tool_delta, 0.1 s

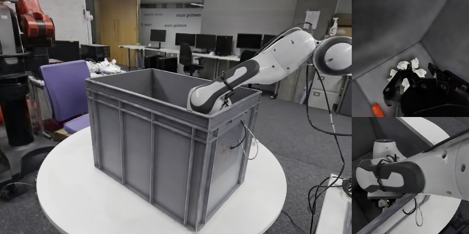R 97 535 751, -2 85 -52, -94 -19 -27, 57. Camera 649, 2 37 93, 100 -5 0

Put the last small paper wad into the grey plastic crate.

R522497422509494496530
